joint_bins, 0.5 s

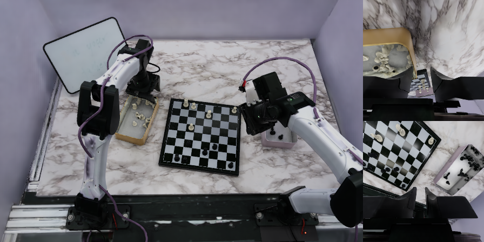R joints 22 74 61 -51 -2 -4, 252 -201 138, 38 18 -91, 44 -90 0, 28. L joints -16 133 112 -60 1 -87, 455 138 39, 13 -5 -99, 94 -32 14, 51. Camera -169 45 953, 48 -1 -88, -2 -100 1

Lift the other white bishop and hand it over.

128 128 128 128 128 128 77 129 135 129 127 128 127 151
